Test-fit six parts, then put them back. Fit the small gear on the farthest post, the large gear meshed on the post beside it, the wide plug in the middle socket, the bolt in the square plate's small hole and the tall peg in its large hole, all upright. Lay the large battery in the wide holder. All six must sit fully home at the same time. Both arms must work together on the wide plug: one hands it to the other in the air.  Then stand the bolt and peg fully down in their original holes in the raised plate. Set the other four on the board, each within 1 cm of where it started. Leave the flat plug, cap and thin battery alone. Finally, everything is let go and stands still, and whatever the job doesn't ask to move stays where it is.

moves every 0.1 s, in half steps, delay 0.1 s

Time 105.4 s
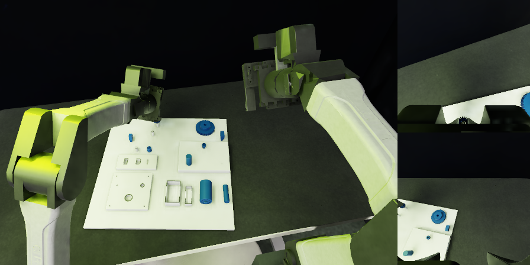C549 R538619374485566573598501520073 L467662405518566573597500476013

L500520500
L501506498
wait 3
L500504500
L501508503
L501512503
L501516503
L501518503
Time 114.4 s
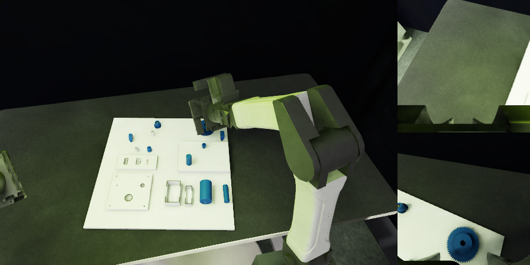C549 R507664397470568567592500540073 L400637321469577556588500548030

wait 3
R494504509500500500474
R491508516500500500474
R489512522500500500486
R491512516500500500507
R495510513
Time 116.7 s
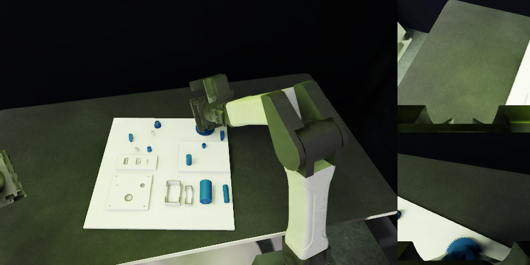C549 R505669402470568567591500541046 L400637321469576557588500548030

hold
R499502502
R500506504
R500506504
R502506501
hold
hold
hold
R503504499
R503502499
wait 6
R501500498498500499460
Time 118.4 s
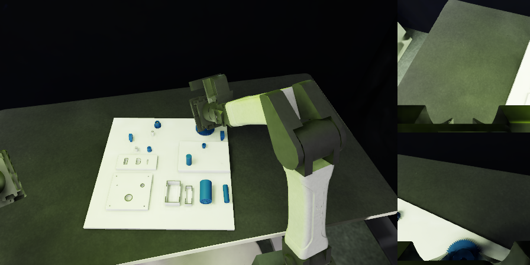C549 R504669403470567568591500541046 L400637321469576557588500548030

R501500498498500499460
R501498498500500500467
R501498498498500499471
R501482498498500499471
R501468498498500499471
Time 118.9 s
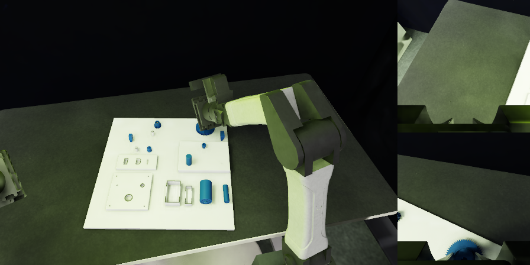C549 R504669403470568567591501541030 L400637321469576557588500548030

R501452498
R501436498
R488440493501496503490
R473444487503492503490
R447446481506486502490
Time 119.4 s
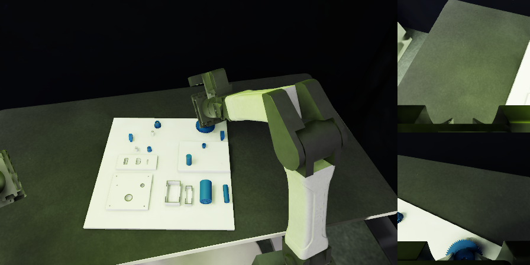C549 R504665403470569566591501541030 L400637321469576557588500548030

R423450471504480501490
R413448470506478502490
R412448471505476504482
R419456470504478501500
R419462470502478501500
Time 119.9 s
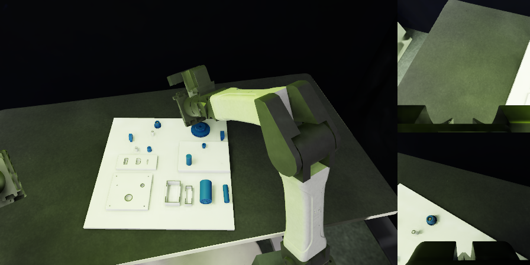C549 R487659398460567562585501553000 L400637321469576557588500548030

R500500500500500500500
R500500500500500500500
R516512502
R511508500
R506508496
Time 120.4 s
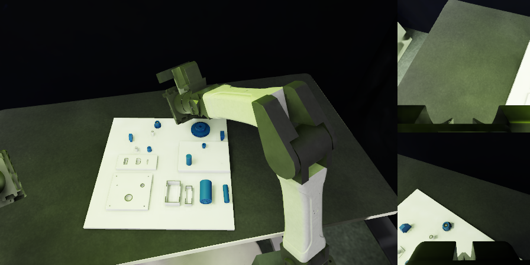C549 R483656398457566562583501556000 L400637321469576557588500548030

R506508496
R504508495
R518508488495502496540
R532508480491504494540
R558510467485508490540
R581508455479512487522
R593496451479514487500
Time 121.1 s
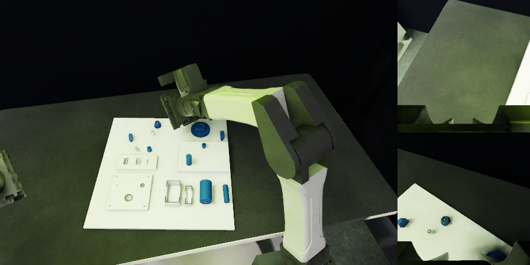C549 R487660395461571558584501555047 L400637321469576557588500548030

R589480454483514489500
R575476457487512490500
R562480458488510491500
R554488461488508491500
R548492465488508493500
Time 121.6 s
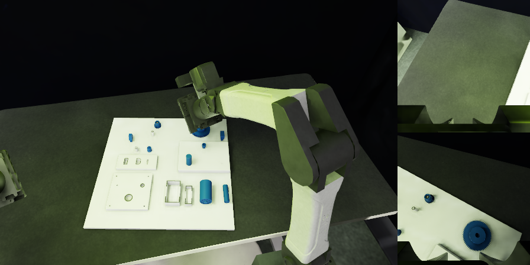C549 R500659389469578554587501549049 L400637321469576557588500548030

R542490471491508494500
R538488474493506495500
R533486477495506496500
R530484480497504497500
R529484481497504497500
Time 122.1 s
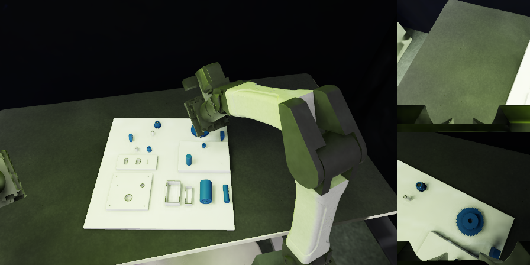C549 R505660386473582550589501546049 L400637321469576557588500548030

R530484480497506497500
R526484483
R520484487
R515484489
R513482490
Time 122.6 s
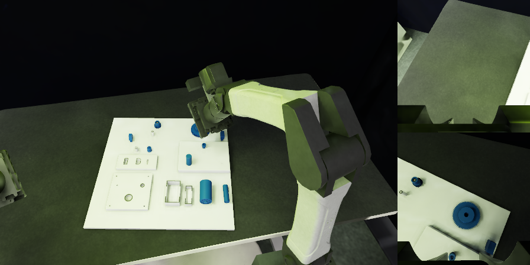C549 R507660384475583549589501545049 L400637321469576557588500548030

R512482492
R512482492
R511484494
R508490497
R503500497
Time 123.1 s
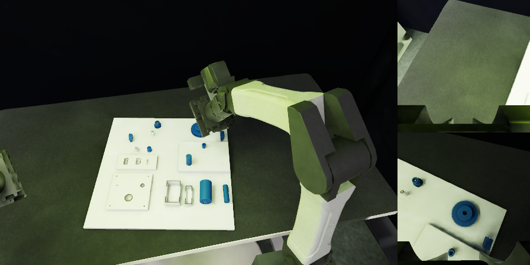C549 R509657384475583551590500544049 L400637321469576557588500548030

R501506498
R501506498
hold
hold
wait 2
R510496496500502500481 L514502508501502498517
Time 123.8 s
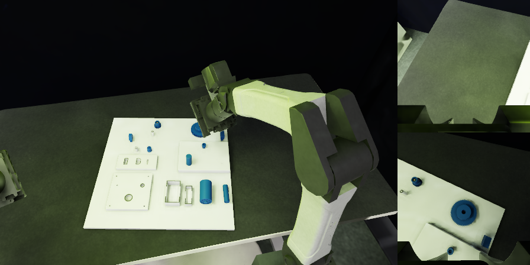C549 R509657383476583550590500544049 L400637321469576557588500548030

R522488489502504501481 L526506517503506499517
R543474478504510501490 L547510534503512499509
R559454472507514505509 L561516546503516499500
R562442473509516504500 L564522549503516499500
R563442471509516504500 L564526549503514499500
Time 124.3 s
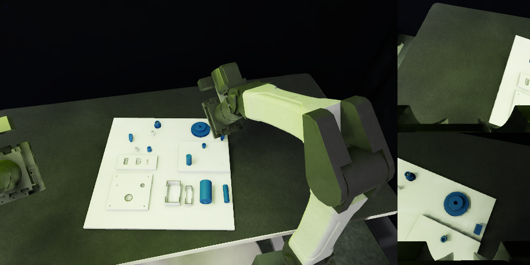C549 R518653379478582553593500538029 L410637328476575561593499537047

R562450469507516503500 L563530547503512499500
R564460463504516501500 L565532547503512499500
R548474472502512501500 L545530533
R546474471502512501500 L545528533501506498500
R547472469502512501500 L550528537502508501500
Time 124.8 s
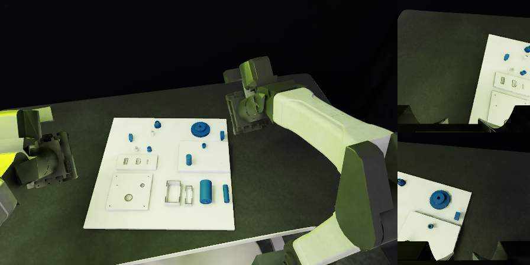C549 R529644374482578559596500528029 L422639337484574565597499526047

R557466465501514503500 L564532545502512501500
R545470473502510501500 L551526535501510498500
R530480480502506501500 L545522537503508499500
R518492481499502502500 L549518543504510500500
R518494481497502501500 L565518554506514500500
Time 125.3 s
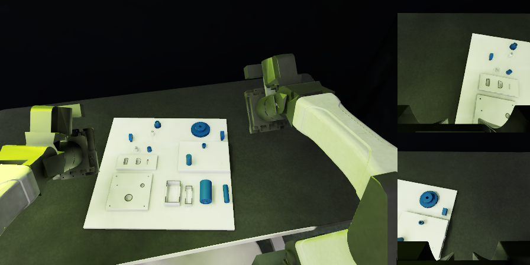C549 R538639370487577563598500520029 L433644345490574566599500516047

R514494486 L554510543507512499500
R504492491 L552500549510510497500
R496496494 L554498554510512497500
R495496496 L565502563509516499500
R494496498 L556504548507514499500
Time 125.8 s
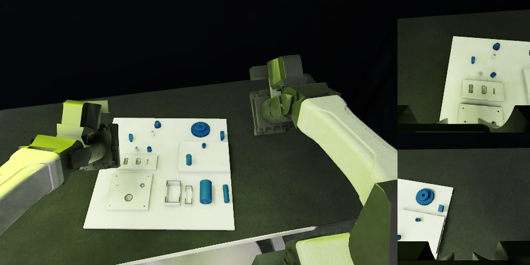C549 R540638368489578562599500517029 L445647354498574568600499504047

R494496498 L556506544507514499500
R496496500 L559506547507514499500
R496496500 L572508557507518499500
L561506546507516499500
L560506543507516499500
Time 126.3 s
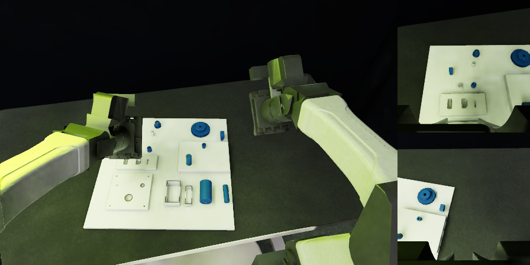C549 R540638368488578562598501518029 L456650362504572569600499495047

L561508546507518499500
L575510556507524499500
L561510542504520500500
L562510540504520500500
L565510543504522500500
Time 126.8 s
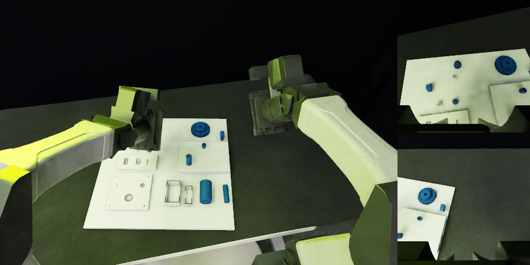C549 R540638368488578562598501519029 L467652371511570570599499485047

L578514553504524500500
L562514538503520499500
L564516534503522499500
L565516537503522499500
L577518550504526500500
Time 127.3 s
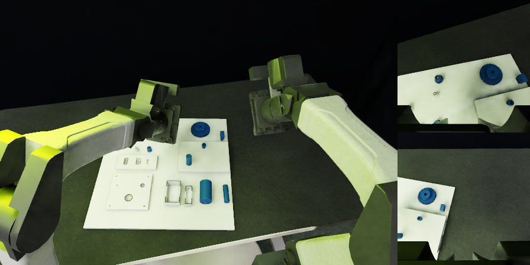C549 R540638368488578562598501519029 L479654380519569570597499474047

L563516536503522499500
L563518532502522501500
L563518532502522501500
L567520537502524501500
L555522524499520502500
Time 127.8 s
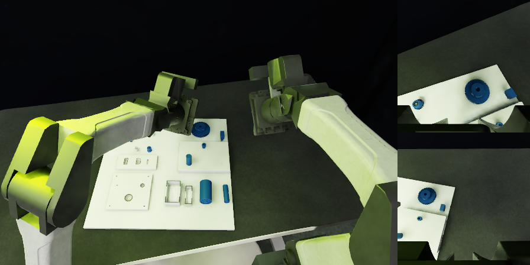C549 R540638368488578562598501519029 L491655390528566570593500463047

L546526514497518501500
L539524511497516503500
L530522506495514502500
L523530503495510502500
L515538495492508503500
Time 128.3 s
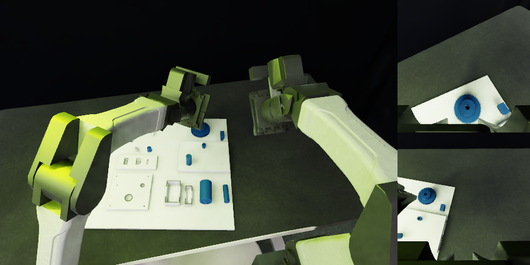C549 R540638368488578562598501519029 L497656395533564569590500457047

L512544496492506503500
L512544496492506503500
L512540496495506502500
L513532499495506502500
L514528503497506501500
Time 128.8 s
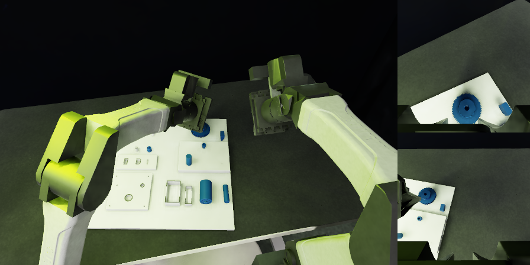C549 R540638368488578562598501519029 L498661395532566567590500457047

L514524503
L512522498
L512518496
L512516496
L512516496
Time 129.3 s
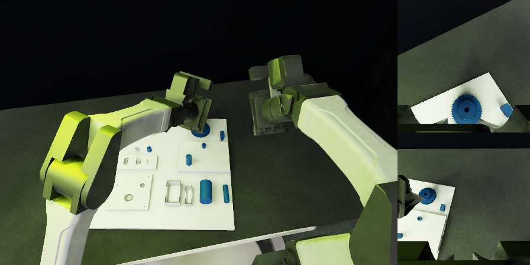C549 R540638368488578562598501519029 L498662396533567567590500456047

L512516496
L510514497
L506510496
L503502499
hold
hold
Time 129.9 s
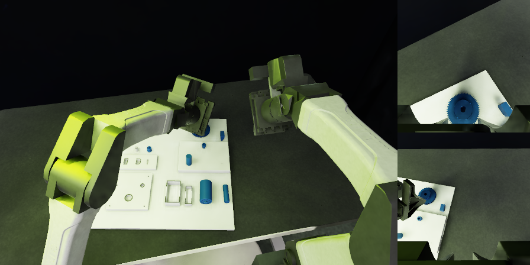C549 R540638368488577562598501519029 L500664395534567566589500454047

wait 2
L503502510
L507506516
L509512521
L504516510
L502522505
L501524503
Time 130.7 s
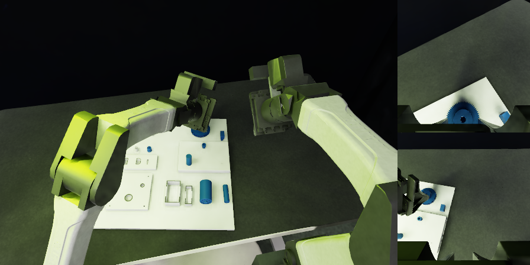C549 R540638368488577562598501519029 L502664399535566567589500454047

L501524507
L501524507
L502522505
L499516502
L498512499
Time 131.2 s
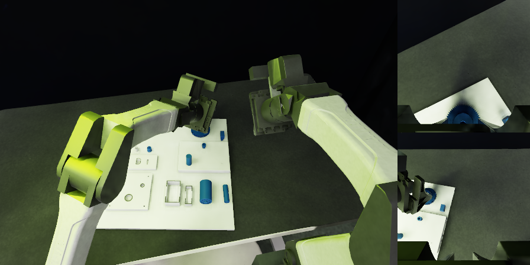C549 R540638368488577562598501519029 L502667400534566566589500454047

L498508499
L498508499
L498508499
L496508499
L497506497
L499504497
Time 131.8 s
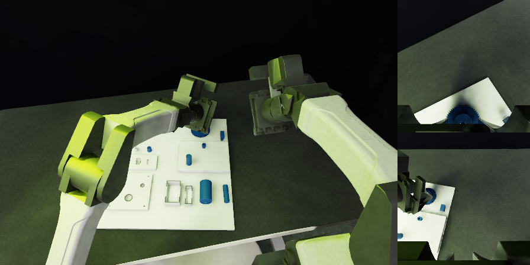C549 R540638368488577562598501519029 L502668401534567566589500454047

L498502499
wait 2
L497502497
L497502497
L497502497
L499502497
hold
L498500499500500500460
L498498499500500500460
L498496499500500500467
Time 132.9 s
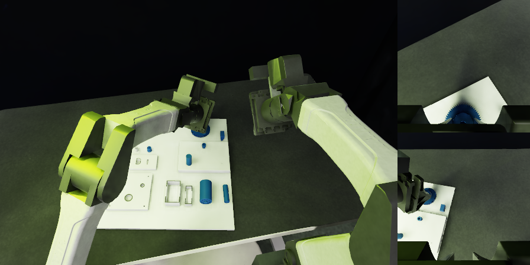C549 R540638368488577562598501519029 L502668400534567566589500454030

L498494499500500500471
L500478500500500500471
L498462499500500500471
L500442500
L501426503
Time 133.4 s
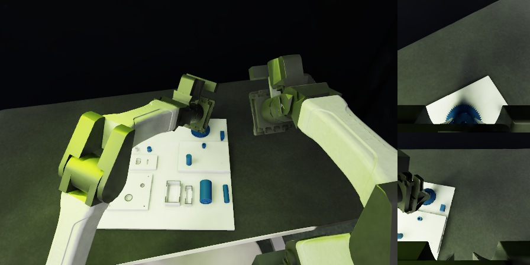C549 R540638368488577562598501519029 L502667400533569565589500454030

L489422500
L478422496505496498490
L449426486505492498490
L428422482506488496490
L408422483508484497490
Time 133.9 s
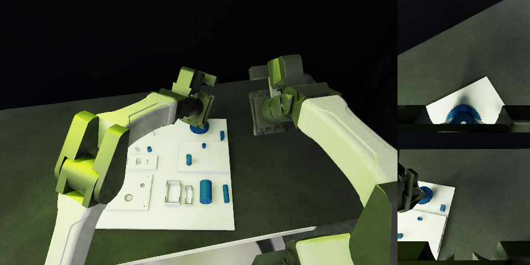C549 R540638368488577562598501519029 L499661398532570564590500455030

L406436486508484497490
L413450485508484497490
L421464481508486497490
L427466484510486496490
L422462486513486494490
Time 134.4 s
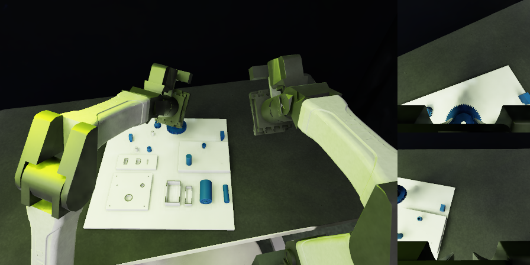C549 R540638368488577562598501519029 L481658393525572565594500465030

L418454489515484495490
L421450492517486494490
L440448500517488494490
L452454500517492494490
L461460500515494495490
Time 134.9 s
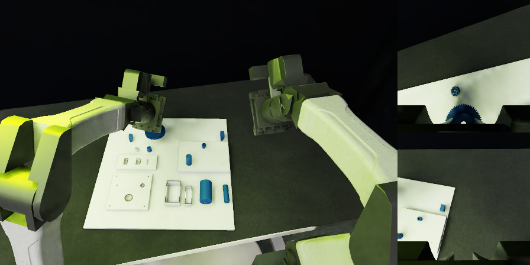C549 R540638368488577562598501519029 L465657390518571568597500475030

L473464498512496496490
L485474505512498496490
L496478511514500497490
L501484513512502496490
L501488513512502498490
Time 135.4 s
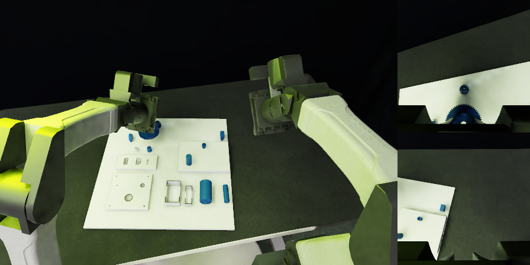C549 R540638368488577562598501519029 L462657390517570570597500476030

L503492514510502497490
L501500513510500497490
L501508513507500499490
L502512512
L500514506
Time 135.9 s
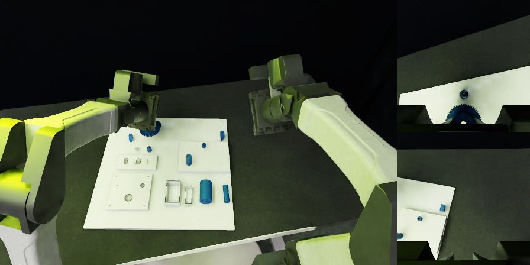C549 R540638368488577562598501519029 L463657392518567572597500476030

L499510504
L499502504
L499500504
hold
hold
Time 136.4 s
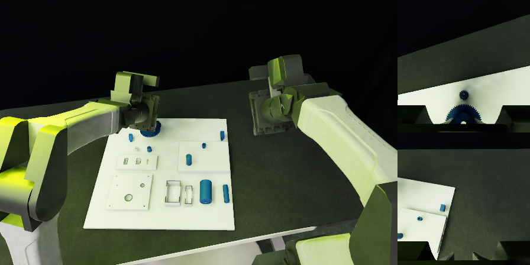C549 R540638368488577562598501519029 L463658392518567572597500476030

hold
hold
hold
hold
hold
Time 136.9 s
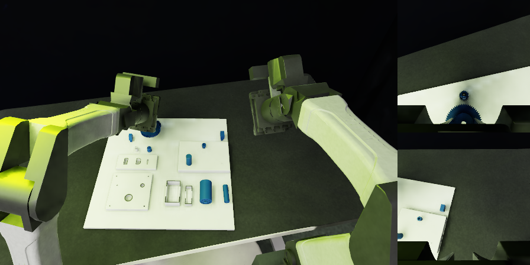C549 R540638368487577562598501519029 L463658392518566573597500476030

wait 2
L501500503499502502490
L501500507501504503490
L501504509
L502510512
L503514514
L505518515
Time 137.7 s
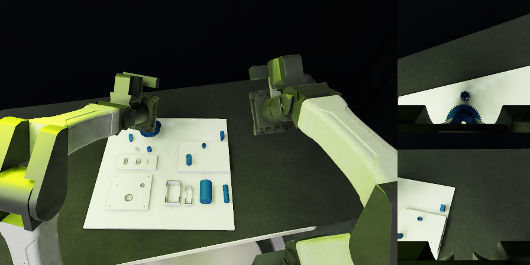C549 R540638368487577562598501519029 L463659393518566573597501475030

L506516513
L505514515
L505510515
L506512513
L506514513
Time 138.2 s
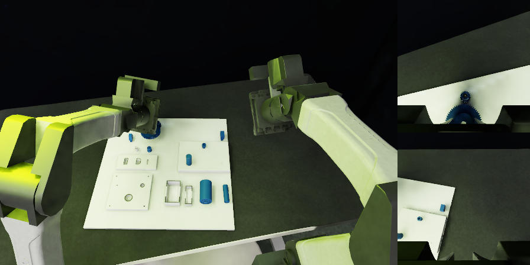C549 R540638368487577562598501519029 L463662394518567572597501475030

L504514510
L505516509
L503516508
L504514506
L503512503
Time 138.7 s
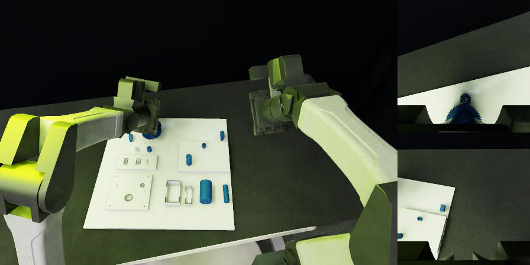C549 R540638368487577562598501519029 L463664395518566573597501475030

L502512501
L502510501
L502512501
L502512501
L502510501
L501506498
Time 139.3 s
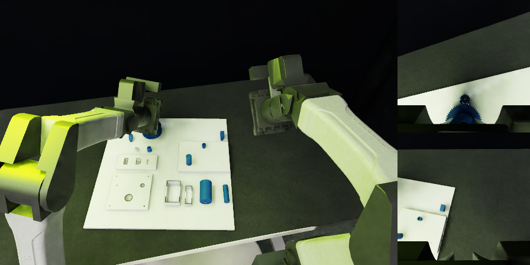C549 R540638368487577562598501519029 L463665396519566573597501474030

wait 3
L500498500498498499490
L500500500497496497490
L500502500497496497490
L499502502499494497490
L499504502499494497490
L500508500
